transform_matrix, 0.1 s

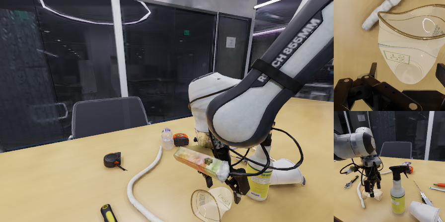R 408 106 52, -16 -15 -97, 96 22 -20, 88. Camera 163 390 415, 87 -38 -30, -41 -91 -1
matrix: -0.243 0.956 -0.163 0.408 0.963 0.219 -0.155 0.106 -0.112 -0.195 -0.974 0.052; gripper: 0.088

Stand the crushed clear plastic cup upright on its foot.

matrix: -0.239 0.960 -0.142 0.411 0.964 0.218 -0.152 0.103 -0.115 -0.173 -0.978 0.038
